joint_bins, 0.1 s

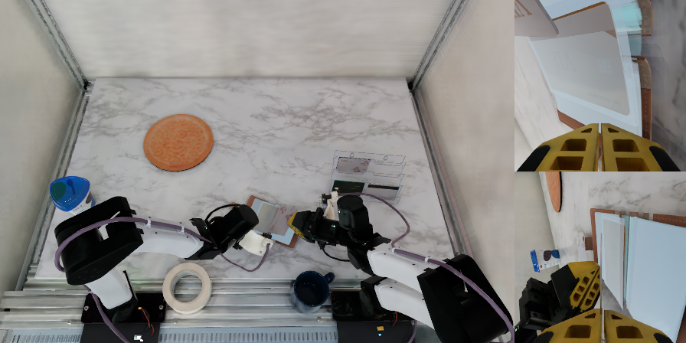R joints 25 64 6 25 -36 69, 200 -109 60, 39 80 -45, -21 -40 -89, 0. L joints -61 95 36 9 -21 70, 225 3 18, 58 -36 -73, -59 42 -69, 0. Camera -164 -6 944, 51 -2 -86, -1 -100 1

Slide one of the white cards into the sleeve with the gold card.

128 128 128 129 128 128 0 128 128 128 128 128 128 0
